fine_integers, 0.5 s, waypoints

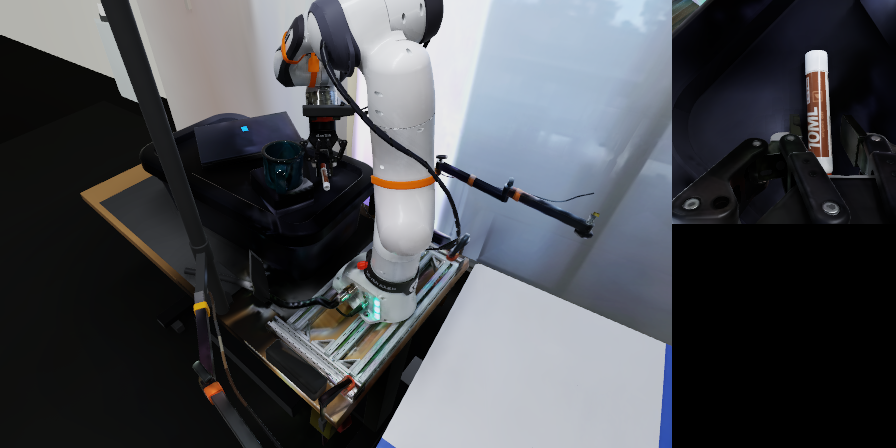R 337 -131 209, -40 41 -82, 68 73 3, 35. Camera -289 545 878, 47 -55 -69, -76 -65 0
33704,-13139,20879,-9230,-23897,-3344,3510

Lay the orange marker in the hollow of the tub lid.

33803,-13102,30313,-9255,-23961,-3329,3439
